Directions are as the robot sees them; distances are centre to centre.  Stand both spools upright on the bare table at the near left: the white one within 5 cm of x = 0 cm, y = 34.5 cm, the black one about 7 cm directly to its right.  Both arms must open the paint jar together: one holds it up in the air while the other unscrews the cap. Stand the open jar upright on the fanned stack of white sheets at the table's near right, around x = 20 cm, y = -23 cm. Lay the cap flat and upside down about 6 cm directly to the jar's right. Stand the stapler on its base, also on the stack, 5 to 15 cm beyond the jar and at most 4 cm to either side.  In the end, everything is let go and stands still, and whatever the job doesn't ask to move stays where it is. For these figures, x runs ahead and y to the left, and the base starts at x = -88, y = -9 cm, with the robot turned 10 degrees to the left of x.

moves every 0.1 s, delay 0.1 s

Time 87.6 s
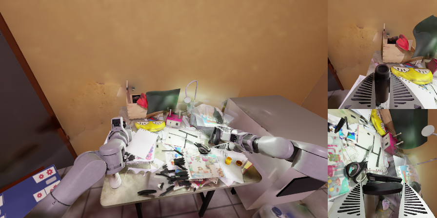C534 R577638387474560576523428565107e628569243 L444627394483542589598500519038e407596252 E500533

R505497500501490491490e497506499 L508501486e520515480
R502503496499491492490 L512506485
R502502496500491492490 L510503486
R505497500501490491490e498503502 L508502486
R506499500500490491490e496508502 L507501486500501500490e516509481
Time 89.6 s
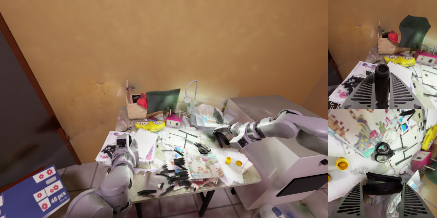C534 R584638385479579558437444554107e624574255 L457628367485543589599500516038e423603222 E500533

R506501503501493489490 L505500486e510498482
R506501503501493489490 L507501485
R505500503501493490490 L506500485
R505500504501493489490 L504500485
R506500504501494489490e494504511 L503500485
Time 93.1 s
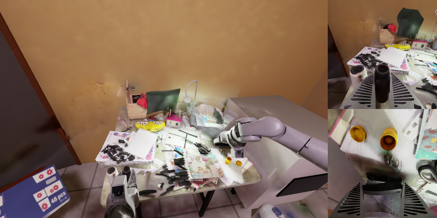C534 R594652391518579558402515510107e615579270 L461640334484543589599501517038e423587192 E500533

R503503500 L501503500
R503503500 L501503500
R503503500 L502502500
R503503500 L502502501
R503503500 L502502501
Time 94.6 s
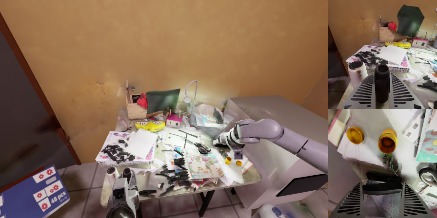C534 R594654391518579558402515510107e615579270 L461644334485543589599500517038e423588193 E500533

R503501500
R503501500
R502500500
hold
hold
R501500500500500499514 L500499500500500500514
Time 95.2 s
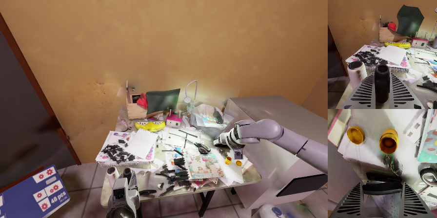C534 R594654391518579558402515510107e615579270 L461644334485542589599500517038e423588193 E500533

R501500500500500499514 L500499500500500500514
R500499500500500500510 L500500499500500500513
hold
hold
hold
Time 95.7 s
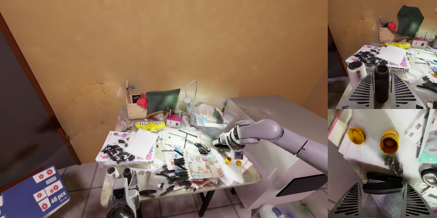C534 R595654391519579558402516510118e615579270 L461644334485542589599500517050e423587193 E500533

hold
R499495497 L501495497
R498490495 L501489494
R499487493 L501488491
R499489491 L500489490
R499489491 L500489491
R499489492 L500489491
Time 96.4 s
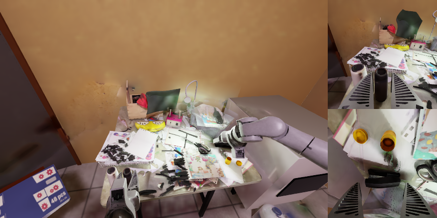C534 R594649389519579559402516510118e617578269 L462638331485542590599499517050e422585190 E500533

R499489492 L500489490
R499490491 L500489490
R499490491 L500490491
R499489491 L500489491
R499488492 L500489491e503490489
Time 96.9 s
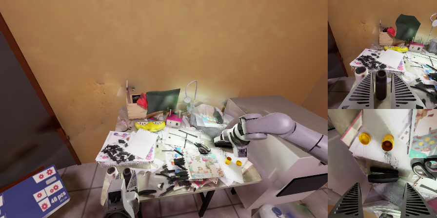C534 R592643385519579559402516510118e619575268 L463632327485542590599499517050e422581187 E500533

R499491493 L500491492e504490489
R500496496 L501497495
R500500497e504495499 L500500498
R500501498e503495499
R500498501
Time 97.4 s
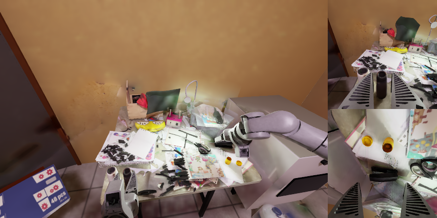C534 R592640383519579558402516510118e620573267 L463629325485542589599499517050e422579184 E500533

hold
hold
hold
hold
hold
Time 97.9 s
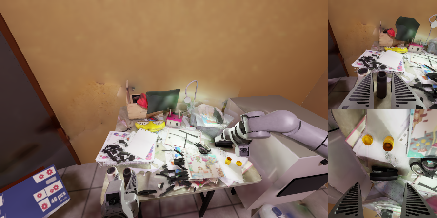C534 R592640384519579558402516510118e621573267 L463629325485542589599500517050e422579184 E500533

hold
hold
hold
hold
hold
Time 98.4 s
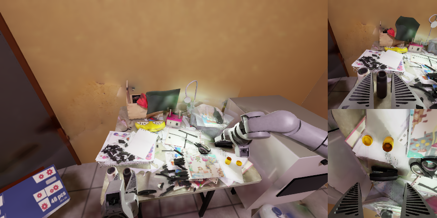C534 R592640383519579558402516510118e621573267 L463629325485542589599500517050e422579184 E500533

hold
hold
hold
hold
hold
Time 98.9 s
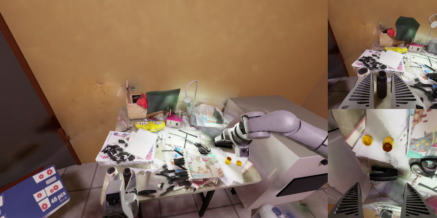C534 R592640383519579558402516510118e621573267 L463629325485542589599500517050e422579184 E500533

done
